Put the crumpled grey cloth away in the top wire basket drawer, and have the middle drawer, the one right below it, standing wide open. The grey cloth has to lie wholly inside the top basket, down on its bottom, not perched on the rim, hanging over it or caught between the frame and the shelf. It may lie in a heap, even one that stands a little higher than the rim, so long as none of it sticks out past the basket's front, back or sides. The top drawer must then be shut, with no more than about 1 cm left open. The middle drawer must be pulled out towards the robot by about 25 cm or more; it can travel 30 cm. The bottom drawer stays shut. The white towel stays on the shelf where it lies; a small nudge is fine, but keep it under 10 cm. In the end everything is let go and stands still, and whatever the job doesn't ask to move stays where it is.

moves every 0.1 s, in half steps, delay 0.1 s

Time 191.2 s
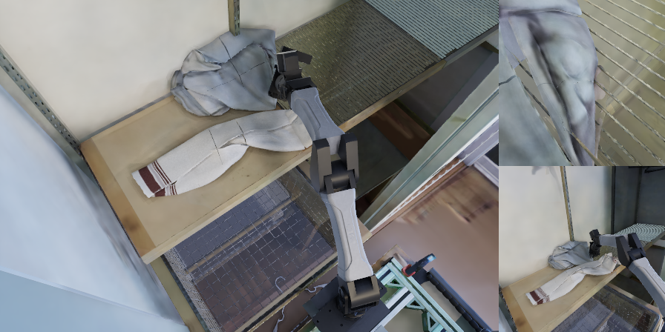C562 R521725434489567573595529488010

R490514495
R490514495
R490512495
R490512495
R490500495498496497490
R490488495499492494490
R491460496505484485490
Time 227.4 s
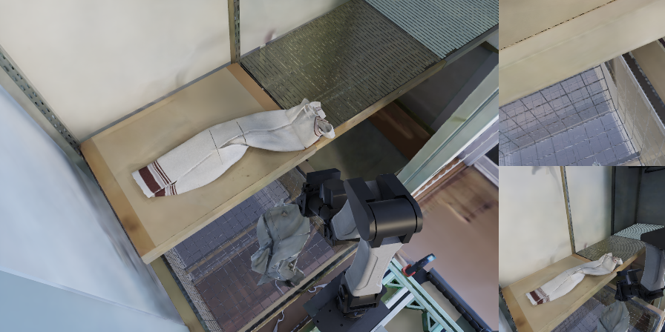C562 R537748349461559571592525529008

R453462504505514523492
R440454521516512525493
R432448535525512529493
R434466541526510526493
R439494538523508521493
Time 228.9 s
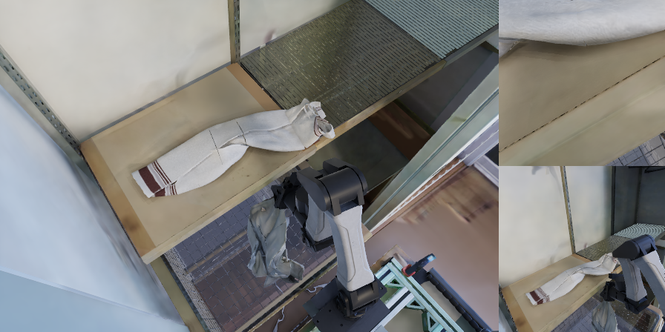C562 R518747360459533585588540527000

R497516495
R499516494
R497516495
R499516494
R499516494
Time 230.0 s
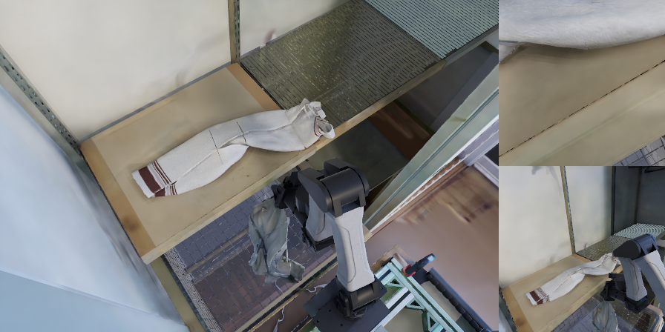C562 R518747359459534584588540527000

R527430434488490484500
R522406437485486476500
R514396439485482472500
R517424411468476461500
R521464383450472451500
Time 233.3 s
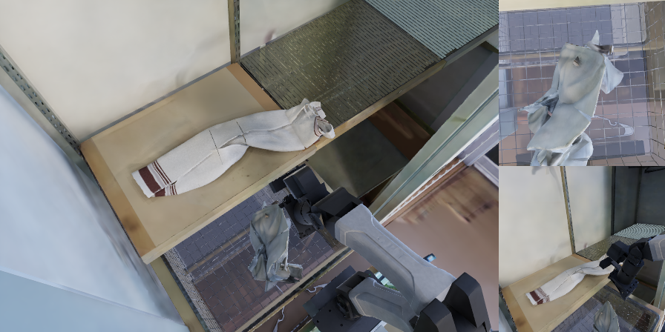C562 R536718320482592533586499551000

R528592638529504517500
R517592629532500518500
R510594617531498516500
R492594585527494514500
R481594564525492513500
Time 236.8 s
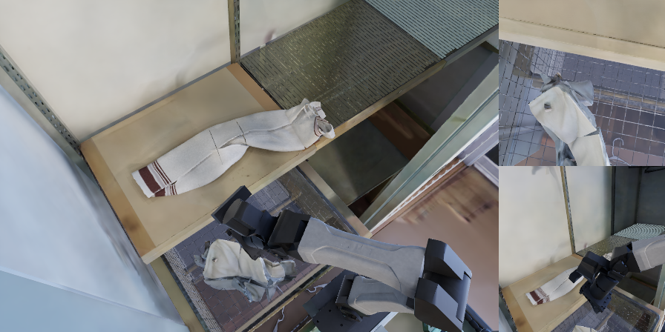C562 R504708303465589530568502574000

R560518467483506473500
R540522477487504480500
R525518484490504488500
R519516488492504491500
R515514490495502492500
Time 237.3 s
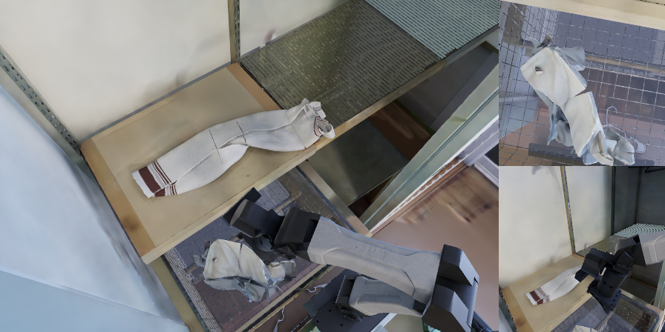C562 R510708299473593526569500573000

R510512494496502493500
R507510496
R503506498
R502504499
hold
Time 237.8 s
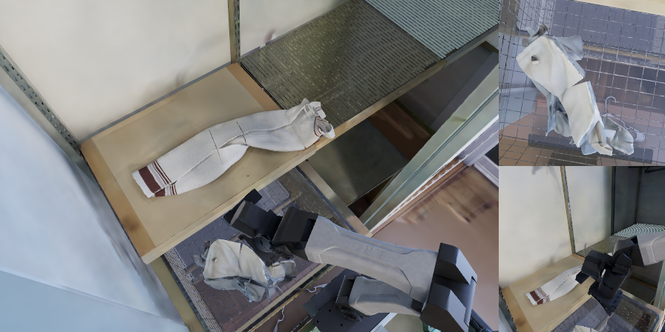C562 R511709299476594524570499572000

hold
hold
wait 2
R484528512506482513517
R469558522511466521517
R455580533516452533531
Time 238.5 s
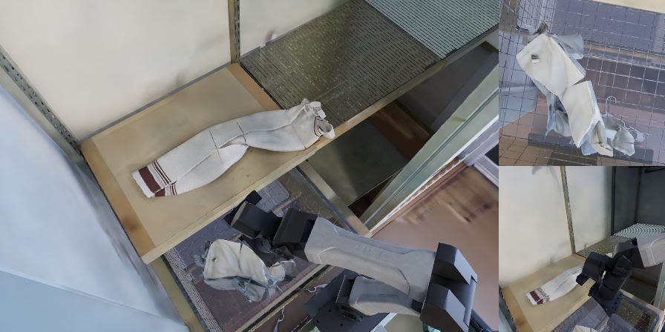C562 R511713299475594523568500574011

R432574543522444543513
R413562552526438552526
R401556557529436557514
R400558558531434556525
R400556555532434558514
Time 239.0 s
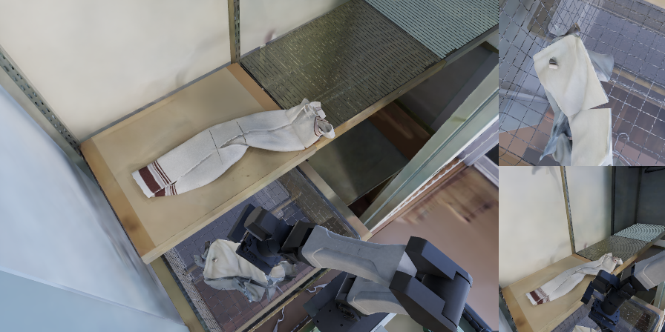C562 R507737303452587515540507591057

R413522545530448547509
R427486538527466540500
R436460533523478533500
R453464527518488524500
R470474519511492514500
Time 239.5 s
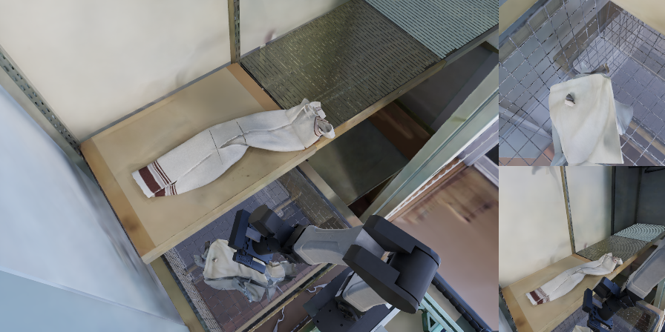C562 R499742306437577510521505598067

R479480516509496511500
R484484512507498507500
R490486511505498504500
R493490507
R494492506
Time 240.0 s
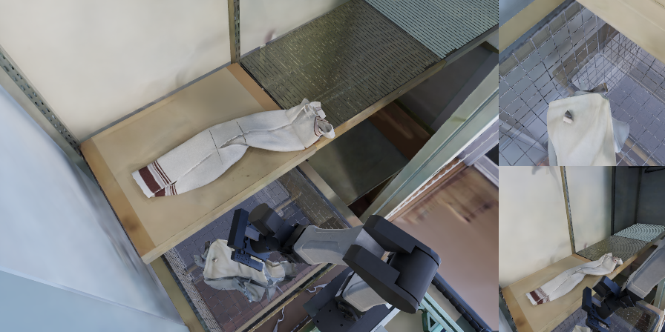C562 R497740308433573511518502598067

R495492503
R498496501
hold
R503504498
R505504497
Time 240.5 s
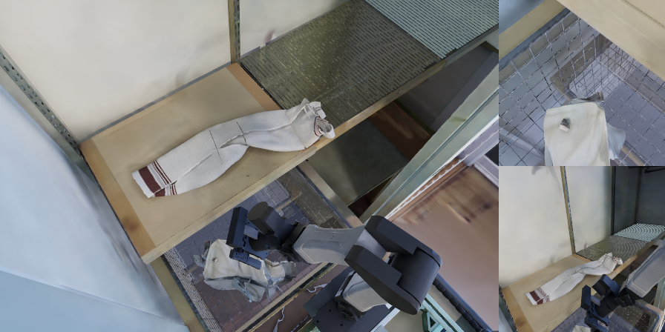C562 R496739309432572512517501598067

R505504497
R503504498
R503502498
hold
hold
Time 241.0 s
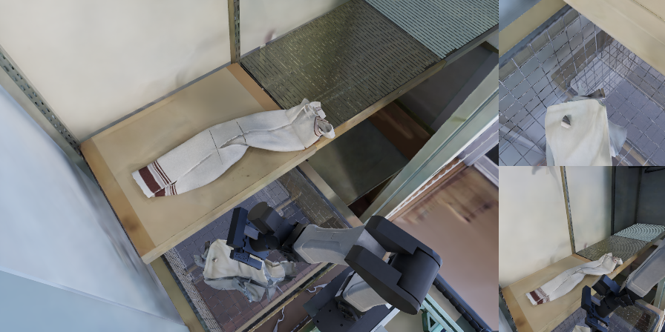C562 R496739309433573511517501598067

hold
hold
R482522509
R463546516
R446562520
R436564519
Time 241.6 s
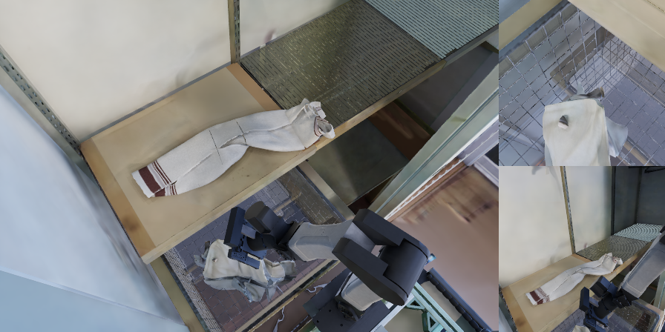C562 R494744310434575510517503598067

R431548517507502507500
R428540521509504511500
R440530521508504509500
R453528515505504508500
R470518509503504505460
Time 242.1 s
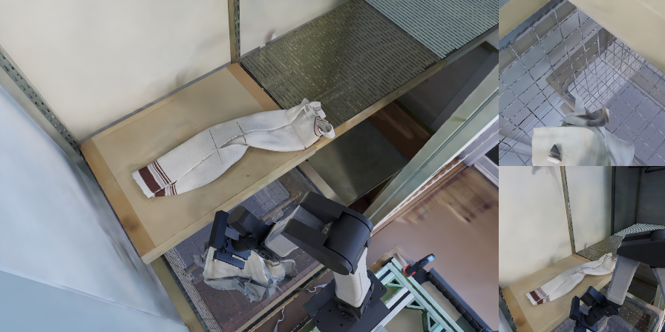C562 R484755312434575509516502599067

R484510505502504503460
R491506501502504503460
R495508496501502502468
R501512502503504498481
R507514503504504495483
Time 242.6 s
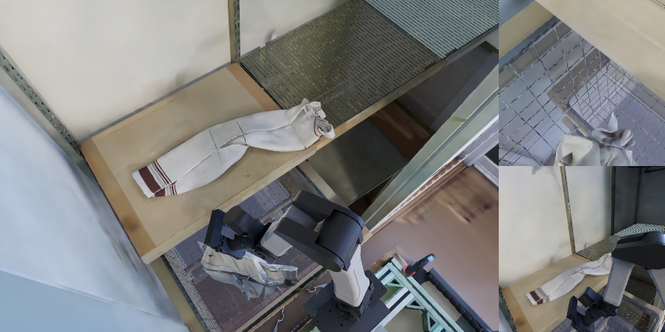C562 R481755312431572509517504599017

R507512503504502495484
R506510501502502496484
R506510499
R505508497
R505508497
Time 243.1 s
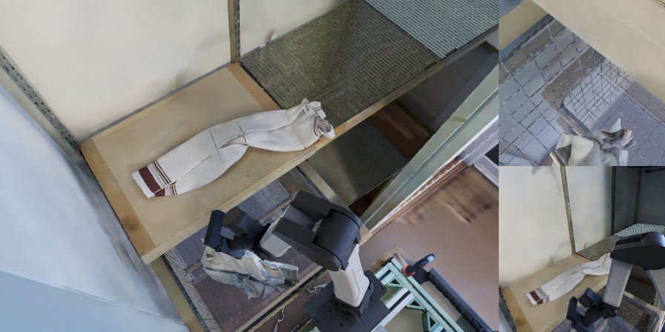C562 R481755313432572512518501598017

R507508496
R507506496
R507506496
R507506496
R507506496
R507506496
R511500498519488493490
R513494499539476487490
R519490500555466482490
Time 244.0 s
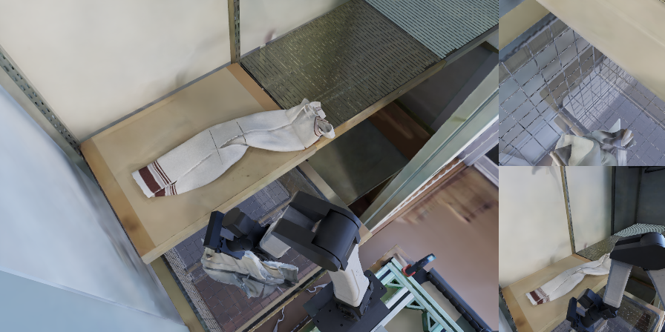C562 R480756313432572513514495599017

R523484507564460478490
R534488512571462474490
R539490518576466471490
R541496519580468469490
R542500521581470468490
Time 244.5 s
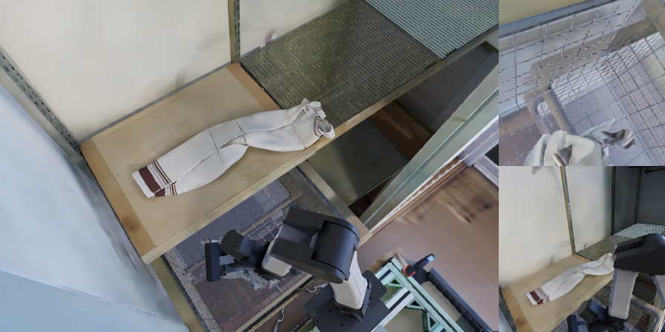C562 R484756308436574523486460590017

R550518520576474464490
R559534515572476457490
R564540512562480456490
R572544509556484453490
R574540513542490457490
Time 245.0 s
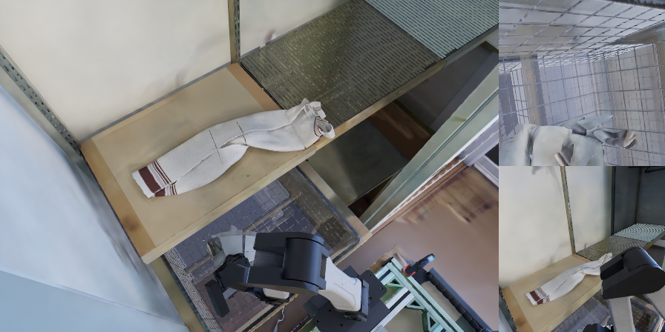C562 R485761306439568540465431563017

R571536512534494460490
R564532507516498466490
R557538497503496467488
R556536495500496467488
R557536497499496468488
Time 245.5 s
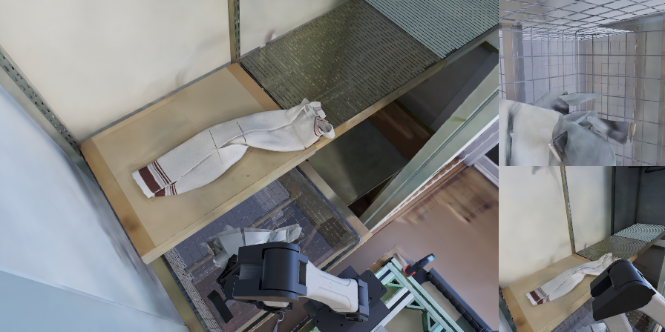C562 R487761308441563550462423552013

R556536498499496468490
R556536498499496468490
R556536498498496466490
R556536498496498467490
R556536498496498467490
R556536498496498467490
R554548485499500468490
R554562473500500467490
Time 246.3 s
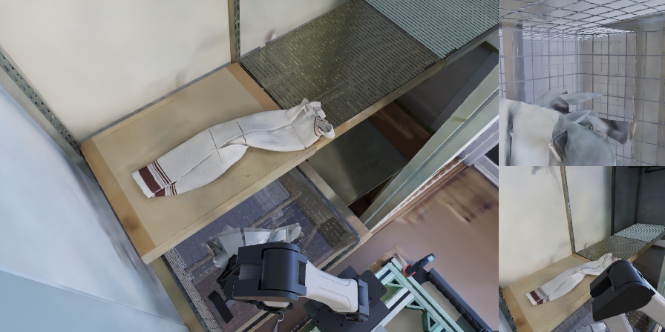C562 R487761309441563551462423551013

R553574464500504467490
R554582459498504466490
R560590460490504466490
R562598459483504466490
R562608456475502464490
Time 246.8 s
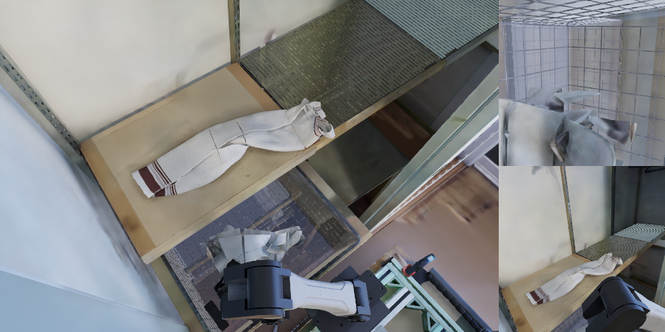C562 R486763306444555562466417543012

R563616453469500463490
R564610455466494460490
R565604457465490459490
R564600455461486456490
R562600456461484456490
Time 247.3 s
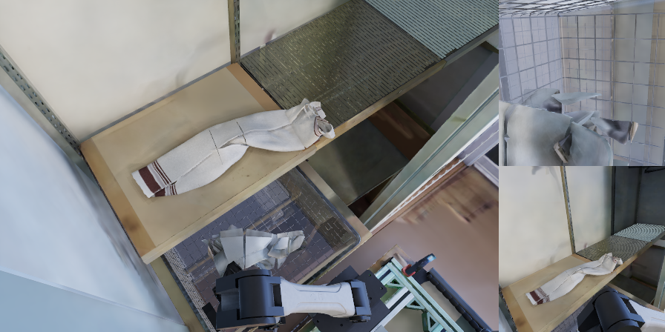C562 R487765306447550568472414542012

R562600456461484456490
R562600456461484456490
R562600456461484456490
R562600456461484456490
R551586461462482455521
R541572467462482455521
R537564469461482456540
R519538474465486470523
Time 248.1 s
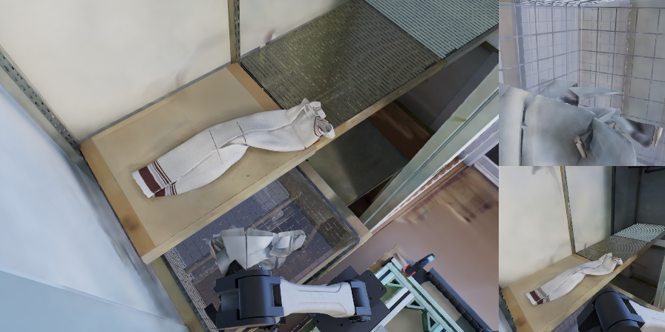C562 R490768305452557566463418544041

R525498456467488481516
R537468434469488484500
R551440423472490485500
R560430422476492484500
R573438440476500477500
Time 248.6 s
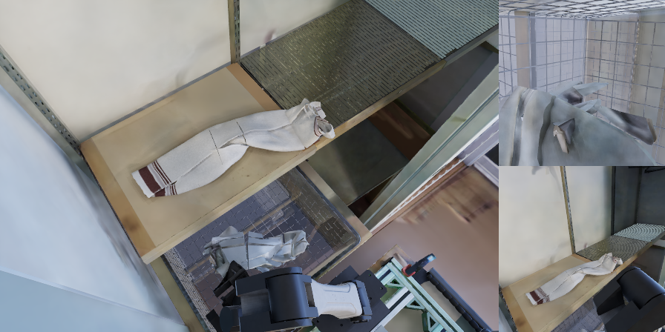C562 R492758297450563559459422548063

R571436455479504473500
R553422467472508475494
R547414470469508472493
R544406477459506464479
R550404483450504458487
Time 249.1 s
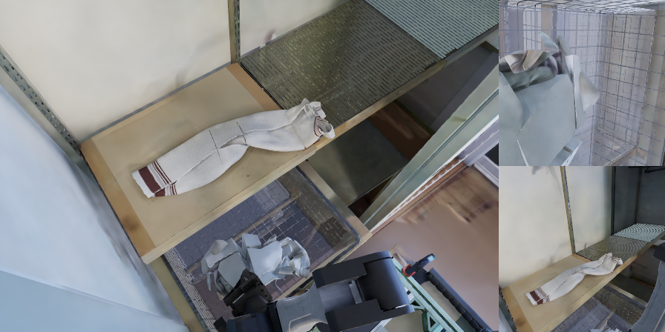C562 R500738290458575551452434557047

R560404491445506450475
R565404487440502446492
R560440479454496456490
R552472474466494469509
R547498473477492479500
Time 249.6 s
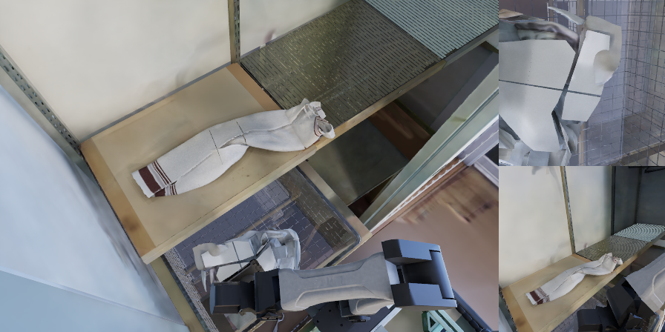C562 R505721292478592533445460573022

R530500476481494488500
R512496481485498498500
R501494483488498503500
R496492486490498506500
R492492491493500507500
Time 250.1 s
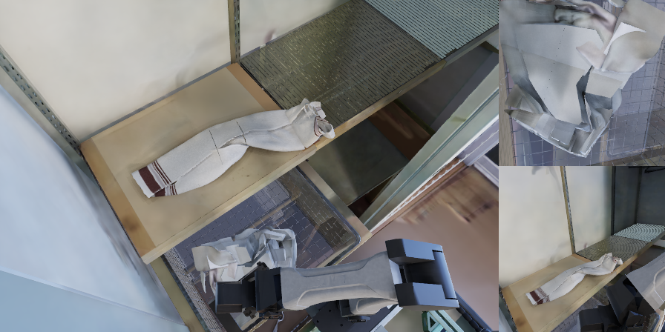C562 R509721289484595527441469574022

R492494495496500505500
R494498499
R496498500
R495498503
R495498503
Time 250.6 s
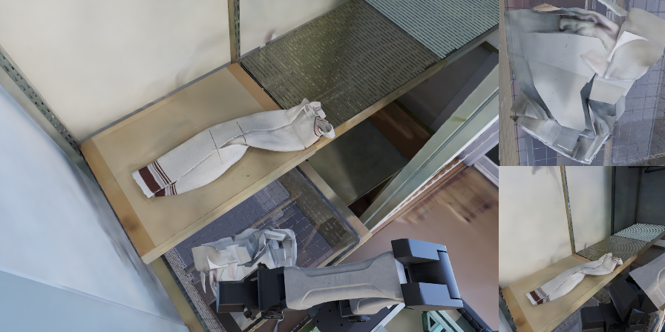C562 R509721288483595525441470575022

R495498503
R497498502
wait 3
R515524483500502500494
R532546464499504498494
R550568448499506498491
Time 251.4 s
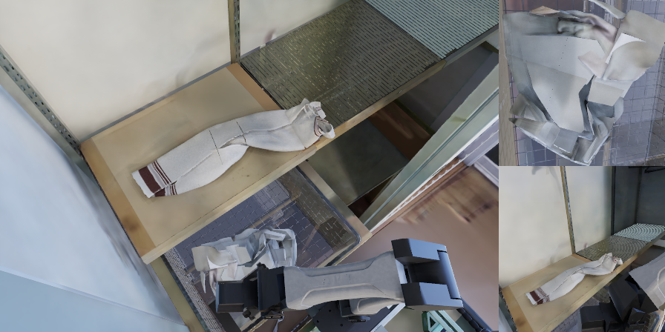C562 R509722287482595525441469575016

R562578440498506497500
R558578442497510499493
R550574445498512504500
R548576444499514506491
R550580445499514503500
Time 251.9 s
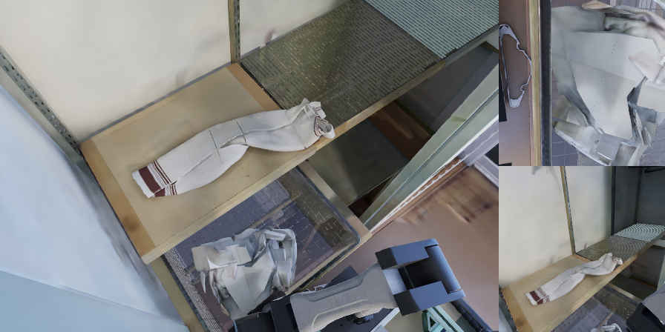C562 R520737274485596523439473574000

R536558463499514503500
R518532484499514506500
R502512496500512507500
R503508501500508504500
R508508505
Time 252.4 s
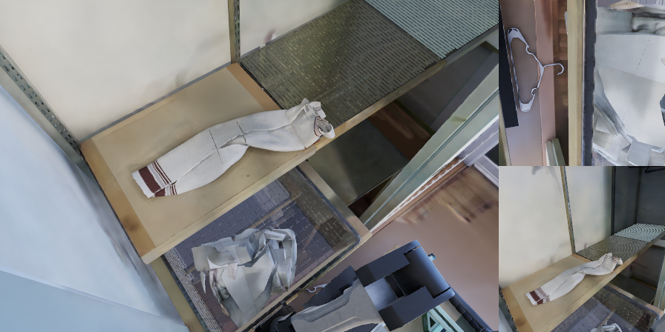C562 R524743269485596523443473577000

R510508505
R510508505
R510506505
R508504505
R504502502
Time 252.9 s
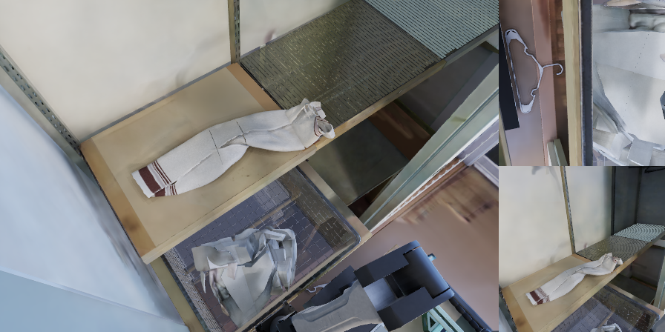C562 R524743270485596524445472578000

hold
hold
hold
R502530496
R505560492
R506584491
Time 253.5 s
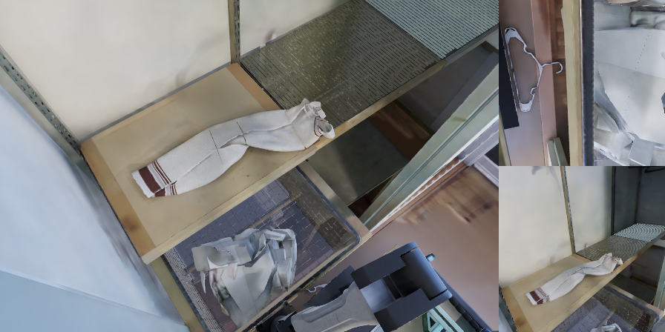C562 R526747270487596525444472578000

R498590485
R478584481494500513500
R465580477492500517500
R455552485490500518500
R451528493490500518500
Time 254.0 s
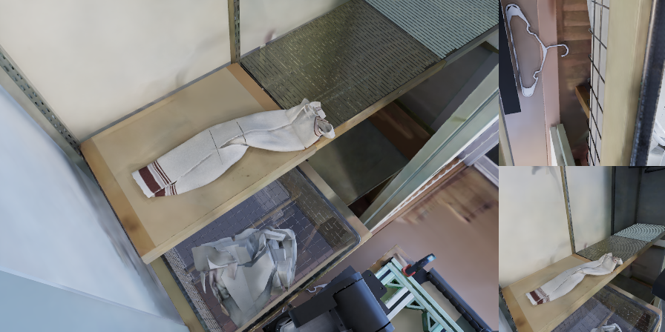C562 R530764271492596528442473577000

R440506517496500519500
R438500541503498517500
R426492577512496516500
R412484605522492517500
R393484634530490521500
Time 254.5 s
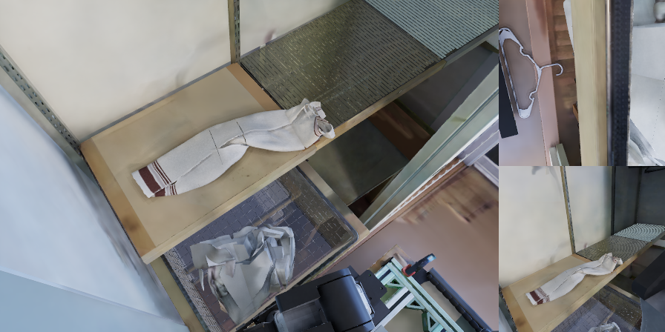C562 R523765277486596525448471581000

R382484650538488523500
R375484659544486525500
R370480662546486525500
R367476657546486528500
R366474652544488529500
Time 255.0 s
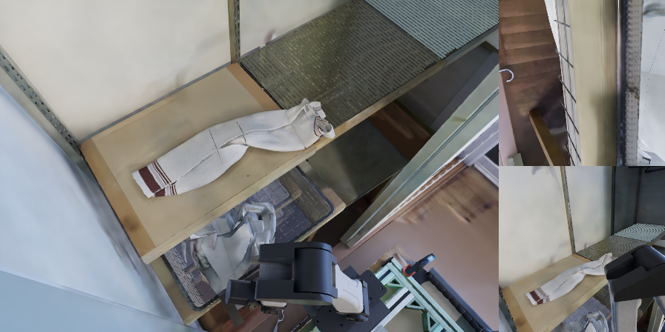C562 R508767301478590538451457576000

R372474639541488528500
R380474629538490526500
R394476609531490523500
R405478593525492522500
R421480573518492517500
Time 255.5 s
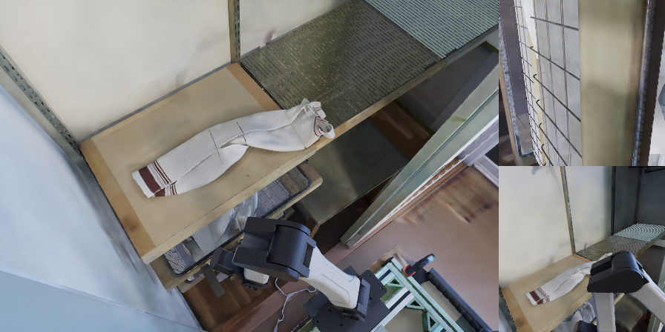C562 R491768325469579553454438564000

R430482558512492516500
R439484545509492514500
R445484540506494513500
R451484531503494512500
R456484523503494512500
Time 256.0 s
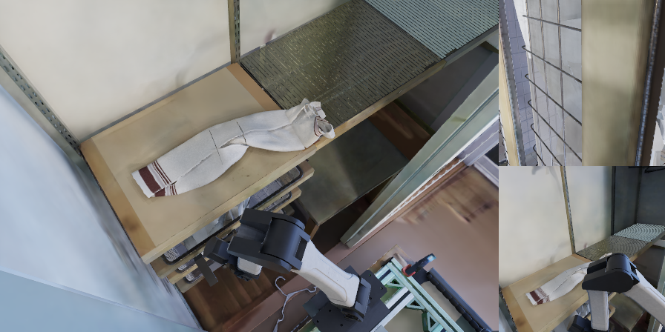C562 R487768331467576556455435562000

R460484518503494512500
R460484516505494511500
R460484516505494511500
R460484516505494511500
R462484514503494512500
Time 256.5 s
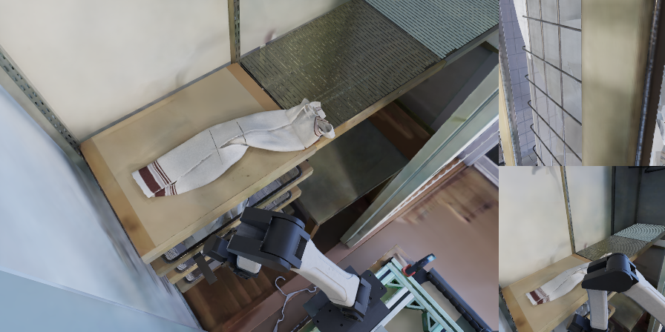C562 R486768332467576556455435561000

R464486511502494511500
R468486506502496511500
R473486503504496510500
R481488503503498508500
R489492502501500506500
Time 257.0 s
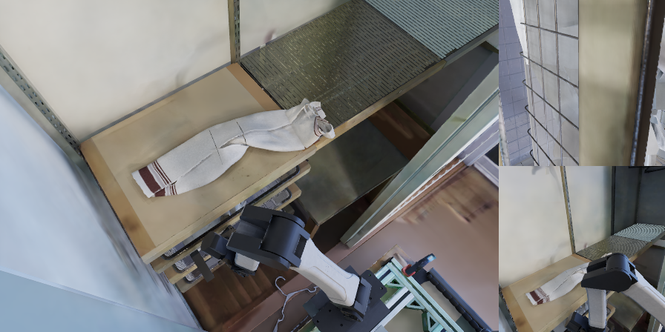C562 R483767334464575556455433560000

R494494501
R496494500
R496494500
R524510463494502499519
R552524425490502495519
R563568413485502491534
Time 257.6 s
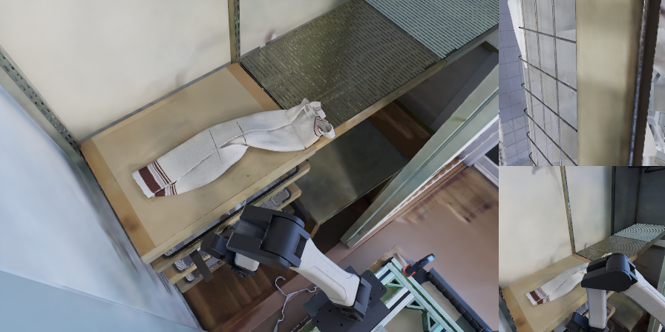C562 R483767332463574556456433560012

R569606419482502486515
R572650450483508480522
R579676467483510473510
R564674481484510475521
R547662489486508481512
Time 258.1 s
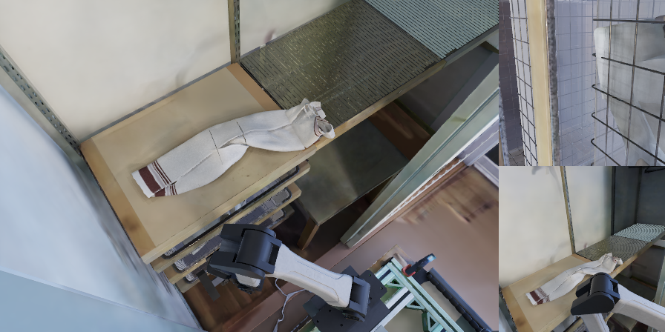C562 R485792322462579549453438563055

R531634509494508487508
R530616526500508488500
R542586526500508486500
R548568520501506483500
R558546502499504479500
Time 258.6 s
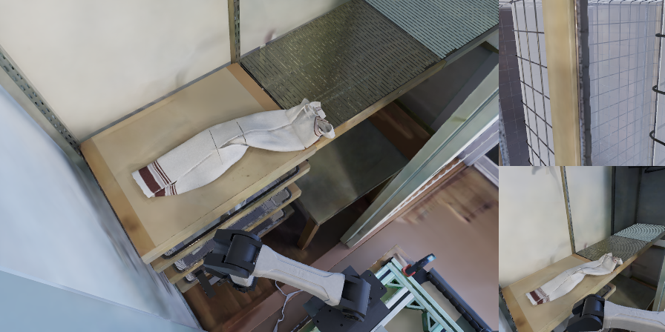C562 R478810328457575551459434563064

R565538490497504476500
R575534484493506474500
R577536483492506472500
R578536482492506472500
R578536482492506472500
R575536481492506472500
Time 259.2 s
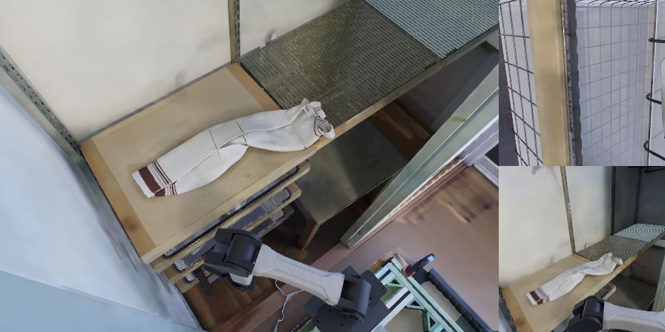C562 R478811329456574551459433561064

R568532484493506474500
R549522491496506482500
R528510496497504488500
R512502500
hold
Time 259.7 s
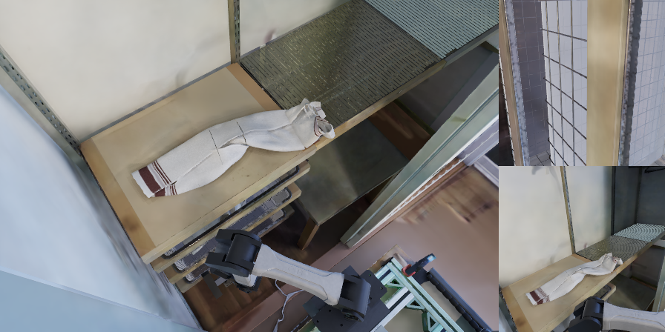C562 R487815327467580550453440564064

R496496500
R494496501
R491496501
R491496501
R491496501
R491496501
R491496501
R492496503
R492496503
R492496503
R492496503
R492496503
R492496503
R485512514503500505500
R477528527507500507500
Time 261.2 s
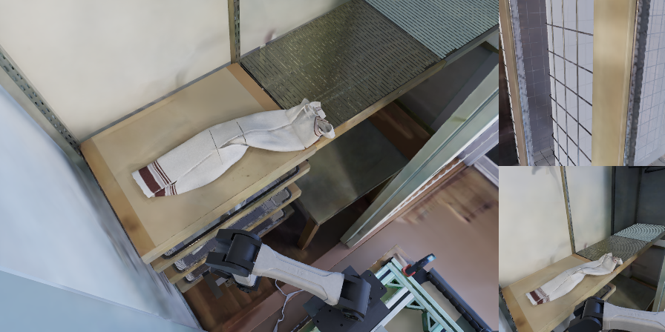C562 R486815327467580550453440565064

R475542535509500506500
R492556533508500502500
R513558525507498496500
R517556520506498494500
R517546515506498494500
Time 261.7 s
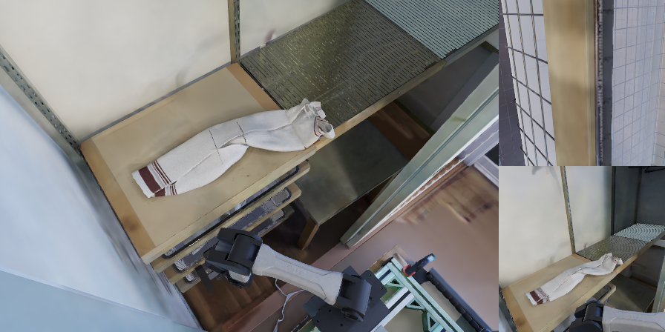C562 R478821334461574554458433562064

R511538514504498495500
R513530509
R518526505
R525526498500500493472
R532526494499500491472
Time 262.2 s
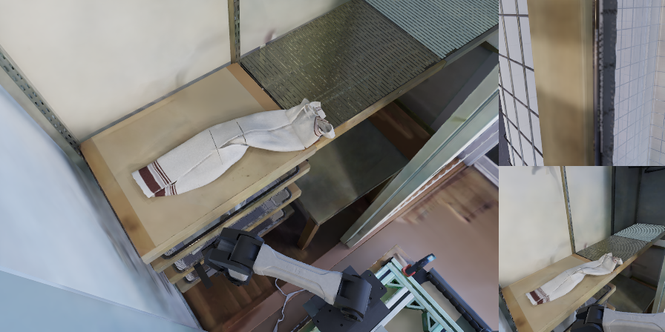C562 R475824338459572556459430559051

R535528492499500491485
R529518498502502492500
R529518498500502493500
R528518496500502493500
R527518495499502494500
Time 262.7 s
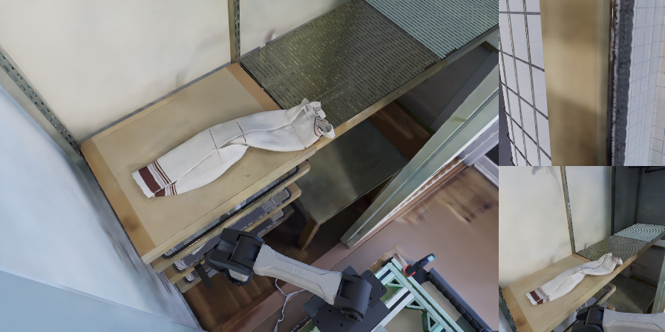C562 R476825337459572556458430559036

R525520491491502489500
R526524489486502485500
R533526477482502483500
R537526465478500481500
R549528446472500478500
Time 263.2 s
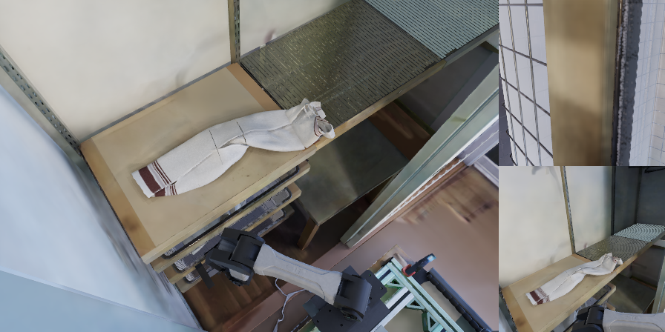C562 R477825338460572557458431558037

R555528430466500476500
R575534401458500470500
R593540381452502464500
R614542351448502459500
R629544329446502459500
